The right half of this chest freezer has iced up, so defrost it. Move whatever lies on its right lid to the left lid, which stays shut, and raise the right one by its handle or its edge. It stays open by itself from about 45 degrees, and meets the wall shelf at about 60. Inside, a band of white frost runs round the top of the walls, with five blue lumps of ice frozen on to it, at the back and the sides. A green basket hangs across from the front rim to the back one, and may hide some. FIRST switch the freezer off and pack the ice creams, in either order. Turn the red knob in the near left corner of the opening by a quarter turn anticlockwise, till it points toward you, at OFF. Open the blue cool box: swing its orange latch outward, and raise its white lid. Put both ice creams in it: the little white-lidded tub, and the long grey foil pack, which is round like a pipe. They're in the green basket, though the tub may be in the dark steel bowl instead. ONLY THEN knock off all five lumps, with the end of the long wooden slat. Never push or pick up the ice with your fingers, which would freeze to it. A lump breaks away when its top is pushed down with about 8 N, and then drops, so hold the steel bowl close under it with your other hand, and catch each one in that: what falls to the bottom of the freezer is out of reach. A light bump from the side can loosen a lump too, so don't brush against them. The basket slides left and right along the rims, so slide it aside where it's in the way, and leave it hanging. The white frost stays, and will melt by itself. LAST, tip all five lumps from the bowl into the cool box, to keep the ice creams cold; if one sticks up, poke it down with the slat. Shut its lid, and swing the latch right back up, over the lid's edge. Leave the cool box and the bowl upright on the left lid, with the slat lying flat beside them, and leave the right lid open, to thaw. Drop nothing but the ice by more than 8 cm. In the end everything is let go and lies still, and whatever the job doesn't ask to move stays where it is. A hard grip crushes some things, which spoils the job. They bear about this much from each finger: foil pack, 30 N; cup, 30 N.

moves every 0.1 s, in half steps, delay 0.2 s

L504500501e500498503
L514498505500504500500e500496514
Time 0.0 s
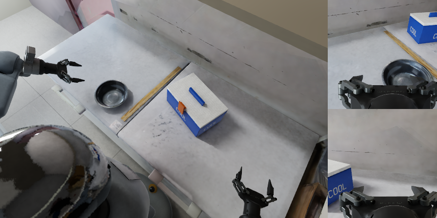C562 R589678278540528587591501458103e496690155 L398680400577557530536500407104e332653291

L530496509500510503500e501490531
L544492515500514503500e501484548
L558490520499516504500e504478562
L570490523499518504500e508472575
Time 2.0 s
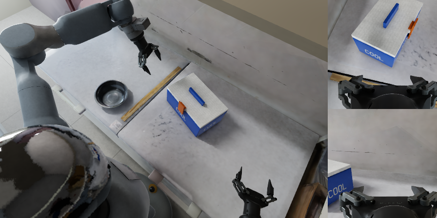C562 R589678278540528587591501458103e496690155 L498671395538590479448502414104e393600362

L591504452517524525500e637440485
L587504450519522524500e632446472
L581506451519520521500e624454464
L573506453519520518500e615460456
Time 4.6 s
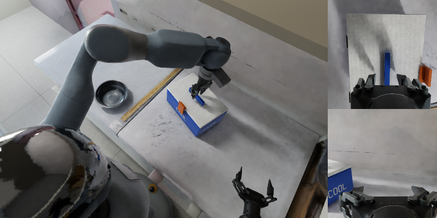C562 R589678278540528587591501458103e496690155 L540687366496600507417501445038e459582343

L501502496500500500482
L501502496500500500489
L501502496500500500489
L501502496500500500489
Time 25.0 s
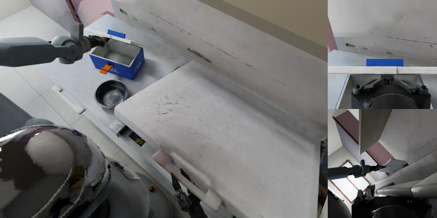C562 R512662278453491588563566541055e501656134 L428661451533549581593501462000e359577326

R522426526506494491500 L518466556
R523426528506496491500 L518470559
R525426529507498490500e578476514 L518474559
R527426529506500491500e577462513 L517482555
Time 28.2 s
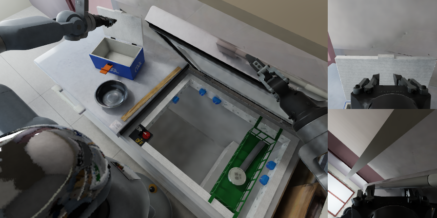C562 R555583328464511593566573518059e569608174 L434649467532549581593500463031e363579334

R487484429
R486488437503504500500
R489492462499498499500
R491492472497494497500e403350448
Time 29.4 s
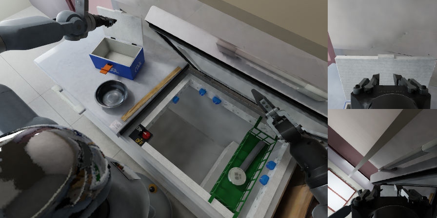C562 R551582305464510593566573518031e542590152 L434649467532549581593500463031e363579334

R498504490
R498504490
R497500492e468466502
R499500496e470464505
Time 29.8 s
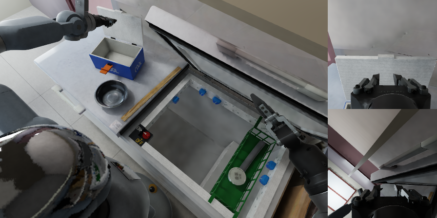C562 R551583302464510593567573518031e537586152 L434649467532549581593500463031e363579334

R503504500
hold
hold
hold
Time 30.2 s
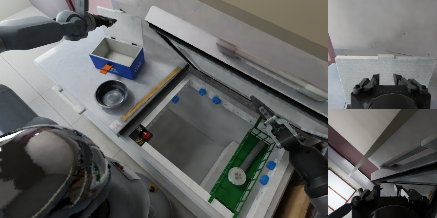C562 R550583302464511593566573518031e534583152 L434649467532549581593500463031e364578334

L520504488500508506500e507492501
L576522453499526521500e531474505
L648556401494550541500e567454514
L706604335490574560500e602442524
L718660271486592572500e634444532
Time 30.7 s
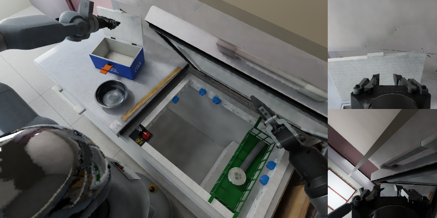C562 R550583302464510593567572518031e534582152 L448653458538555575584514447031e371574335

L629622338487558545500e587470523
L601648303482562550500e601480525
L590698223479590571500e649484533
L565652274478566548500e609492525
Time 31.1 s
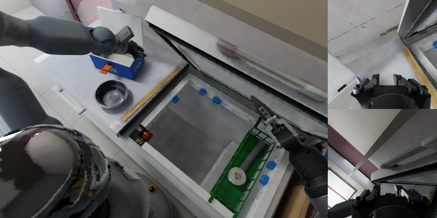C562 R550583302464510593567572518031e534582152 L479678422541576550537536414031e392566339

L505646276477562550500e606508522
L473658232477584561500e638520524
L477616288477560541500e599518518
L450584330481548534500e579524513
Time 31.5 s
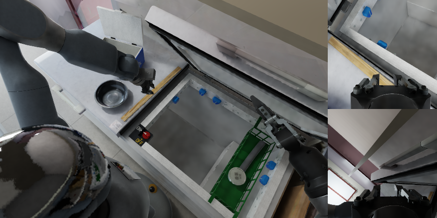C562 R550583302464510593567572518031e534582152 L486713368522596516469523408031e415565344

L442572338485554536500e585528510
L442560350482542530500e569526509
L474522441492516511500e527512504
L496504487
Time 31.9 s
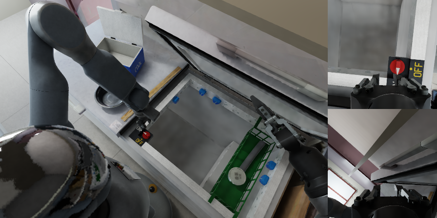C562 R550583302464510593567572518031e534582152 L475727337502600501438502421031e432569346

L501500496
L501500496
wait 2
R511522508494504497500e501496504
R547586523483514492500e510488515
R587672534467526485500e520478531
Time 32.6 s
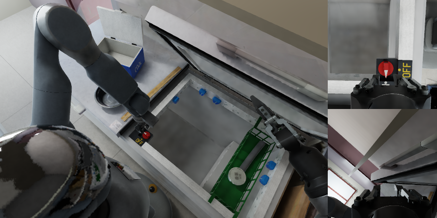C562 R551584302465512593567572516031e535581153 L475727336501600500437501422031e435570346

R615748528453532480500e532472545
R624798501444534471500e543470559
R621818464440534467500e549472567
R560692466463518484500e532486542
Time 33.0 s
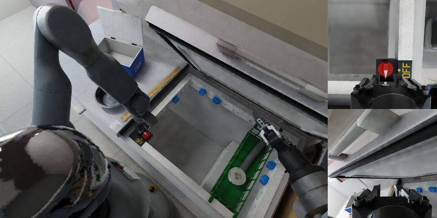C562 R575629307491543590579558480031e540577160 L475727336501600500437501422031e435570346

R546682447464512482500e533490546
R566722417456514465500e546490564
R546750386449514467500e558496575
R516698391457506472500e551504568
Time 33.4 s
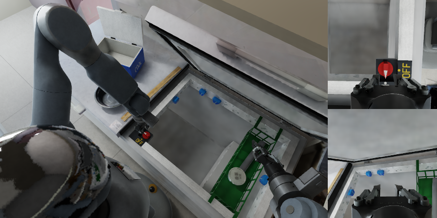C562 R591675295515568572584530454031e548574171 L475728336501600500437501422031e435570346

R500648405468502478500e543508559
R492602428479500485500e533510546
R489560456487500493500e520508528
R494524483494500497500e509504511
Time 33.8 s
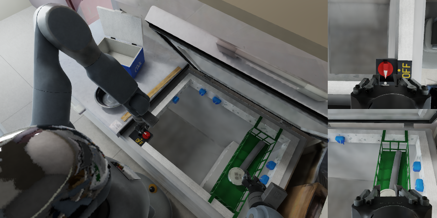C562 R594707276530578554585504448031e556575183 L475728336501600500437501422031e435570346

R500504497
hold
hold
hold
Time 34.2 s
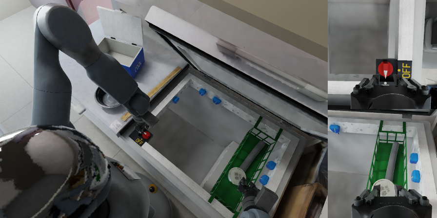C562 R593710274531579552585501448031e559576185 L475728336501600500437501422031e436572347

R511508500 L500530500
R521518498497504500500 L501558501
R528522497 L499564499
R528522500499504501500 L500554503
R528524500 L499530504500500500469
R528522500497504500500 L497510506500500500469
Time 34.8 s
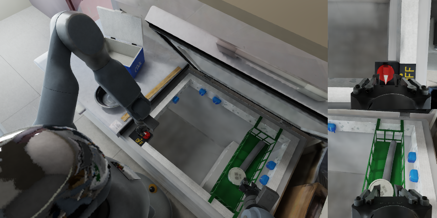C562 R597714274531580550584501446031e561579186 L475739335501600500437500422031e440578351

R527522498497504500500 L497500506501500499479
R527522498499506501500 L497500503500500500489
R528524497 L497500503501500501489
R530522498500504500500 L497500503501498501489
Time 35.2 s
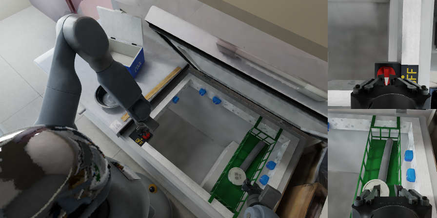C562 R601718274532581549583501444031e565583187 L475740335502600499437501423012e441581352

R530522498499504501500 L497500503501468501490
R527522498499504501500 L497500503500438500490
R528522500500504500500 L497500503500430500490
R527524498500506500500 L497500503501430501490e493504504
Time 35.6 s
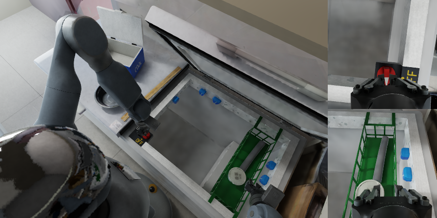C562 R606722274533582547581501442031e568587189 L476740336502600500456501410012e440581353

R530522498 L497500503501430501490e506498497
R530522498500504500500 L496500501501430501490
R530522498500504500500 L496500501500430500490
R527522498500506500500 L497500500500430500490
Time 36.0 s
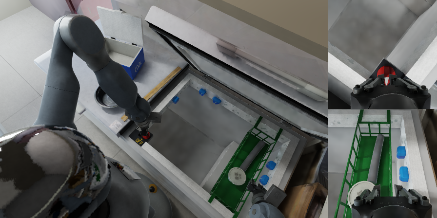C562 R611727273534582546580501440031e570591190 L476740336502600501508501400012e437583355

R518512498 L497500500501430501490
R510504498 L497500500500430503490
R506500500 L497500500499430501490
R504500499 L497500500500428500490e308688590
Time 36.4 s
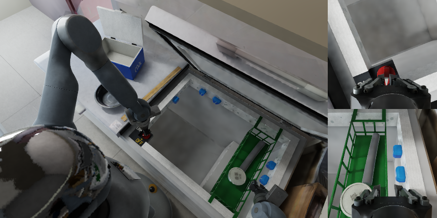C562 R614730273534582545579501438031e572593191 L476740337501600501558501418012e429590360

R504500499 L497500497500458500519e358650560
R504498499 L499500496497484500519e448562516
R504498499 L500500497499498501516
L503498500500500500505
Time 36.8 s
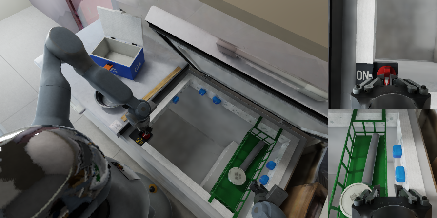C562 R614730273534582545578501438031e572594191 L475740337500600501580501440025e410608368

hold
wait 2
L503470500511504491500
L503446500518506484500
L498442490517506486500e443496492
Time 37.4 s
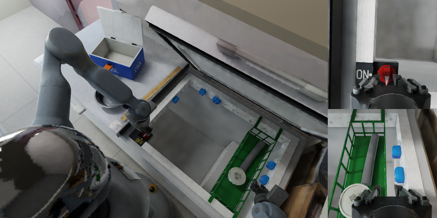C562 R614730273535582545578501438031e572594191 L476738339502600505580501439029e408608368

L494468492508504494500e459516499
L500474489504504493525
L501472496508504491525
L500470494508504491518
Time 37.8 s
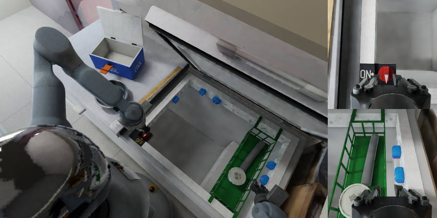C562 R614730273535582545578501438031e572594191 L475730338510599513578501437036e400608367

L499476496506504494505e473510496
L497480497507502496500e474516498
L500486494504502496500
L498488493503502497500
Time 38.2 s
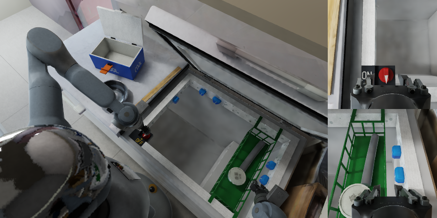C562 R614730273535582545578501438031e572594191 L476724339515597520577501436054e396608366

L500486497503502497500
L501484499504502496500
L501486499504502496500e483512497
L500492497e487514499
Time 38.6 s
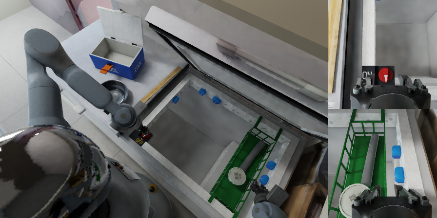C562 R614730273535582545578501438031e572594191 L476722338517596521576501435054e394609366

L500498494
hold
hold
hold
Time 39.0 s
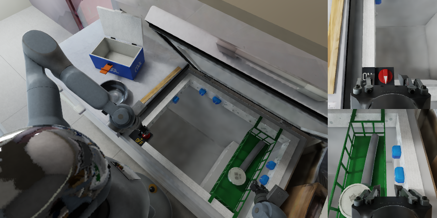C562 R614730273535582545578501438031e573595192 L476721338518596522576501434054e392610366

R510526515
R520550528
R516540518
R516534518
R517540525
R512530517500498500469
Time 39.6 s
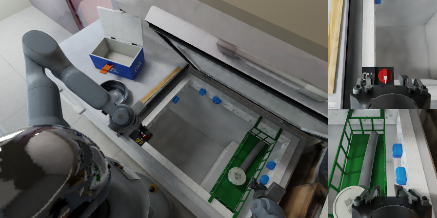C562 R618738277535582545578501438031e576600197 L476721338518596522575501434054e392610366

R504510504499498501469
R501500504500498500480
R501498504
R501498504
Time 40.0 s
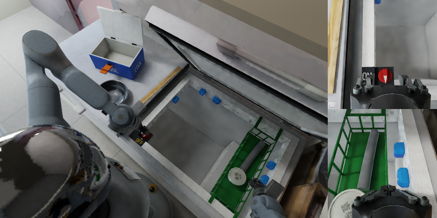C562 R619741279534583545579501438004e577602201 L476721338518596522575501434054e392610366

R501498504
R483498517
R468498530
R446500542
R434502548
R441500543
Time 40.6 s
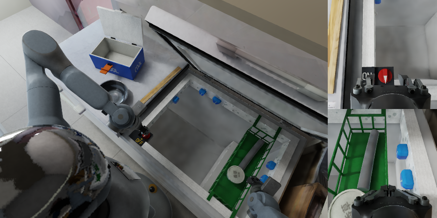C562 R615741283535582545578500438004e578602205 L476721338518596522575501434054e392610366

R440500545
R440502545
R441502541
R437500545
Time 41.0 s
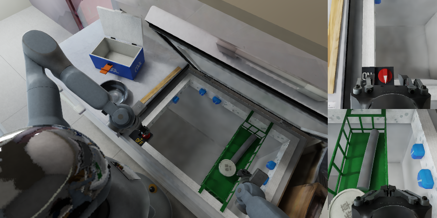C562 R605741291536582544578500437004e579602211 L476721338518596522575501434054e392610366

R437502545
R441502541
R440502542
R439502543
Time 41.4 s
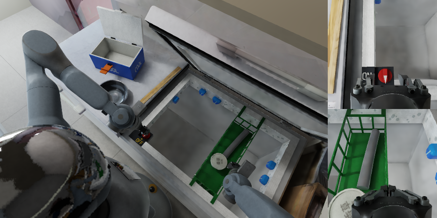C562 R595741300535582545578501438004e579603220 L476721338518596522575501434054e392610366

R443502539
R437500545
R437502542
R443502536
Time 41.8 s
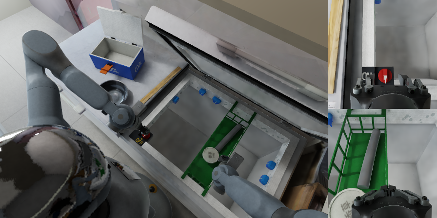C562 R586741308535582545578501438004e578605229 L476721338518596522575501434054e392610366

R443502539
R441502541
R443502539
R444502538
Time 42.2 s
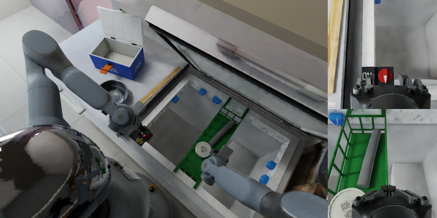C562 R575741316535582545578501438004e577606238 L476721338518596522575501434054e392610366

R444502538
R445502536
R448502536
R444502541
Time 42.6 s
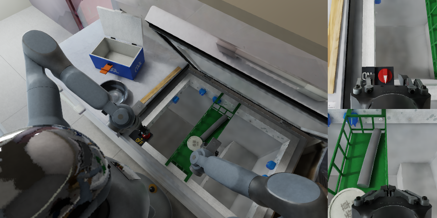C562 R565741324534582546579501438004e574609248 L476721338518596522575501434054e392610366

R447502538
R455502532
R461504529
R471504519499500501521
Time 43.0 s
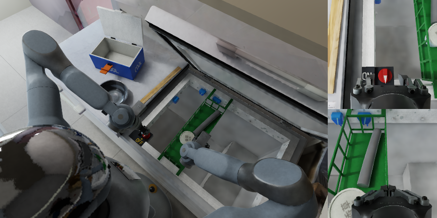C562 R556741331535582545579501438004e571611256 L476721338518596522575501434054e392610366

R486504506499500501521
R497502497500500500517
R499502496500500500505e506506494
R499502496e506506494
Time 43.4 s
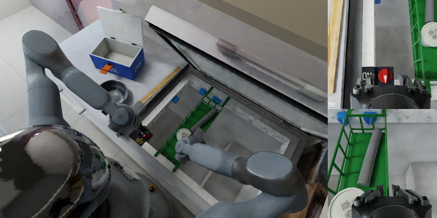C562 R552741334534582546578501438023e569612260 L476721338518596522575501434054e392610366

R497504494
hold
R483468480
R470434462
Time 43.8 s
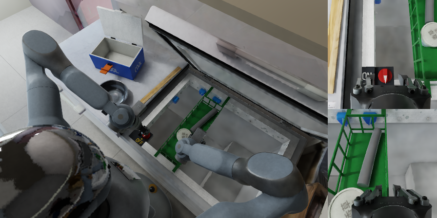C562 R552741334534582545578501438024e569611258 L476721338518596522575501434054e392610366

R461416460
R461416457
R474450475e508476469
R489482495e507500484
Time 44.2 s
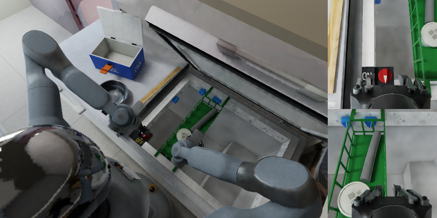C562 R546727325535582545578501438024e570604254 L476721338518596522575501434054e392610366

hold
hold
hold
R507498498e501496493
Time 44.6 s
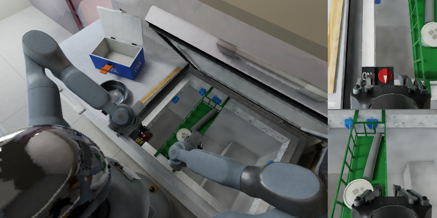C562 R545725325534582545578501438024e571601251 L476721338518596522575501434054e392610366

R530492495501498496500e501484484
R562484490503496491500e501466470
R590476481503494486500e498450456
R610466470503494483500e496440443
R618460456501494484500e493432429
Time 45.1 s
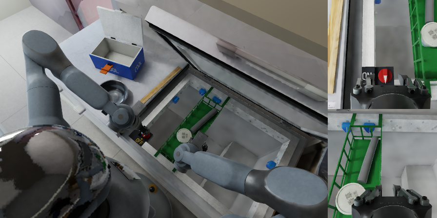C562 R556722323537580548580498441024e570596245 L476721338518596522575501434054e392610366

R622456440501494487500e489430417
R619456426500496489500e483432408
R607460412500498492500e480438403
R590464404499498496500e476446399
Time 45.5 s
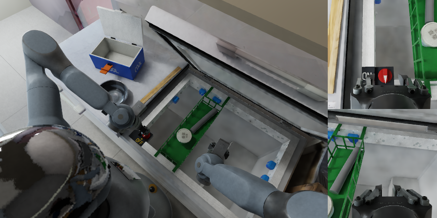C562 R579714312542576550583491445024e568583230 L476721338518596522575501434054e392610366

R570472396499498501500e473454396
R551478399500498506500e471466397
R529490403500500508500e471476403
R510496415500500511500e474486414
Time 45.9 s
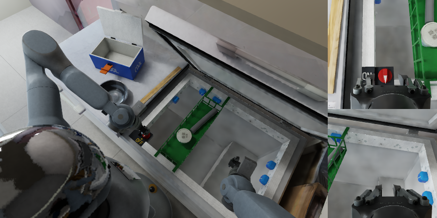C562 R593709292540576551584491447024e564574211 L476721338518596522575501434054e392610366

R496502427502500513500e476492424
R491502444503500511500e481498440
R488504461502500510500e485502455
R491502478503500506500e492502473
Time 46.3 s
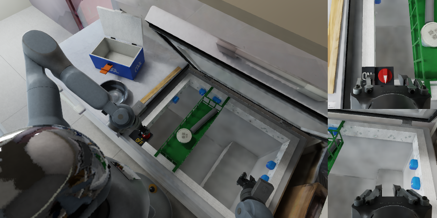C562 R593709277533579552585498448024e559571196 L476721338518596522575501434054e392610366

R497500492e497502489
hold
hold
hold
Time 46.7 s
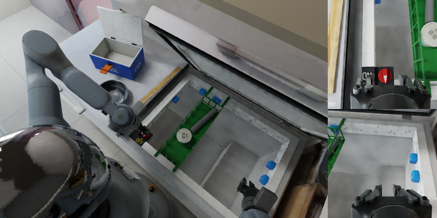C562 R592709274531579552585501447024e558572191 L476721338518596522575501434054e392610366

hold
L506502506e504500501
L526506522501502499500e517502505
L555510544504502499500e538504509
L582514568507502498500e558508515
L606518577506504497500e574512516
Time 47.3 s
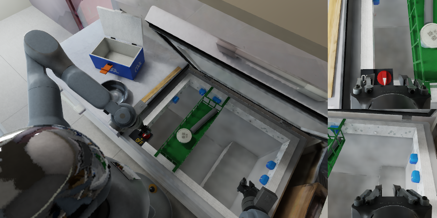C562 R592709274531579553585501448024e558572191 L480722341519596523574501433054e397611367

L625518584506504494500e584516514
L641516584506504494500e592522511
L653516575503504494500e599530507
L658516564500504492500e599536501
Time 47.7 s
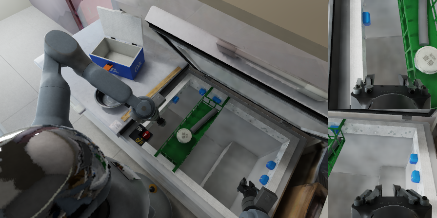C562 R592709274531579553585501448024e558572191 L504725355522594525571502429054e412614369

L654514551498504490500e596540496
L645514537496502490500e590544490
L633514526494500492500e585544484
L615512516493500493500e575542483
